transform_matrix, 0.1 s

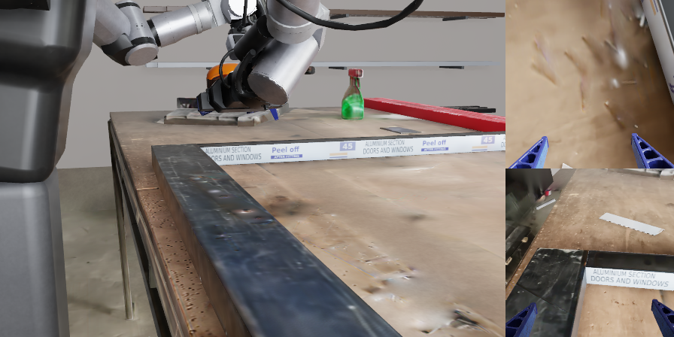R 309 180 137, -16 94 -29, 99 17 0, 91. L 488 466 96, 39 -4 -92, -24 -97 -6, 66. Camera 114 -859 249, 23 95 -21, 97 -23 0
right matrix: -0.047 0.985 -0.164 0.309 0.290 0.170 0.942 0.180 0.956 -0.003 -0.293 0.137; gripper: 0.091
left matrix: 0.888 -0.241 0.392 0.488 -0.246 -0.968 -0.040 0.466 0.390 -0.061 -0.919 0.096; gripper: 0.066

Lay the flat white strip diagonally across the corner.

right matrix: -0.048 0.985 -0.164 0.309 0.290 0.171 0.942 0.180 0.956 -0.003 -0.294 0.137; gripper: 0.090
left matrix: 0.896 -0.261 0.360 0.475 -0.265 -0.963 -0.039 0.474 0.357 -0.061 -0.932 0.091; gripper: 0.065
